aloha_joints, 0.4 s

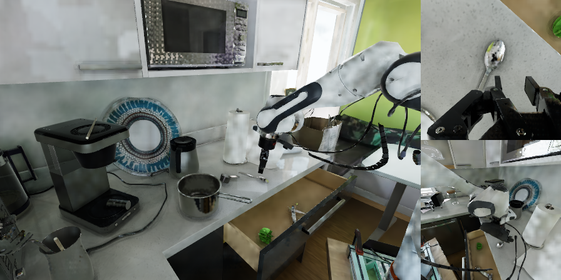R joints -22 6 -15 -123 10 133 -54, 468 -327 76, 11 4 -99, -16 99 2, 37. Camera 327 536 547, 40 -85 -36, -91 -42 0
[-0.390, 0.100, -0.255, -2.148, 0.177, 2.313, -0.935, 0.42]

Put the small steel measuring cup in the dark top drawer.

[-0.379, 0.235, -0.201, -1.956, 0.142, 2.226, -1.238, 0.42]
